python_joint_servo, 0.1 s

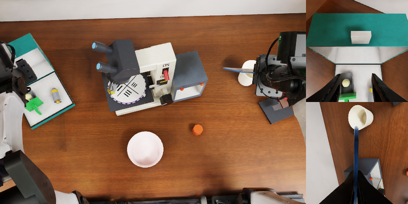R joints -2 80 80 -59 1 93, 348 -268 263, 54 -3 -84, -84 9 -54, 4. L joints 23 94 70 -21 -6 -6, 415 441 187, 61 35 -71, 51 -86 1, 43. Camera 24 44 888, 37 -3 -93, -4 -100 1
right.servo_j([-0.041, 1.391, 1.401, -1.024, 0.016, 1.625])
right.gripper.move(0.004)
left.servo_j([0.409, 1.639, 1.217, -0.368, -0.106, -0.103])
left.gripper.move(0.043)

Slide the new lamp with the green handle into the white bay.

right.gripper.move(0.000)
left.servo_j([0.411, 1.529, 0.996, -0.235, -0.122, -0.094])
left.gripper.move(0.044)
